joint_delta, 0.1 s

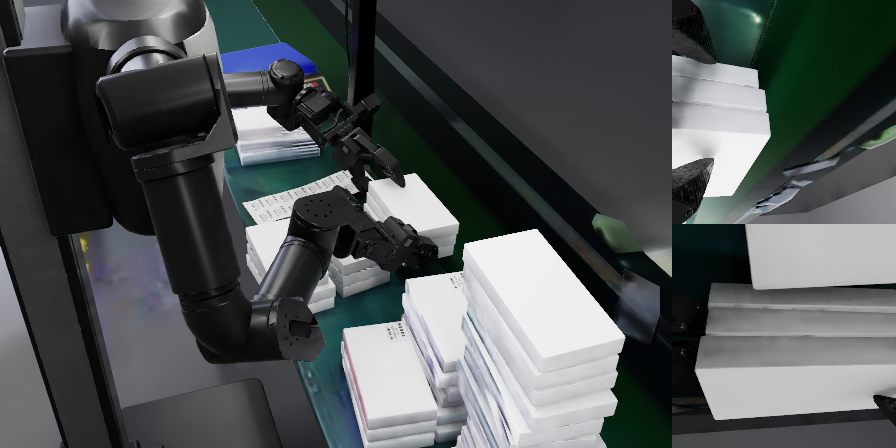R joints -11 -25 55 -108 58 40 30, 470 -12 72, 74 32 -59, 62 4 79, 0. L joints -6 35 -4 -89 103 56 15, 469 167 97, 50 -67 -55, 12 -57 81, 87. Camera -41 -1039 926, 25 79 -57, 95 -30 0

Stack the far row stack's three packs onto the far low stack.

R501483491471492494510500 L499489501478524499532497
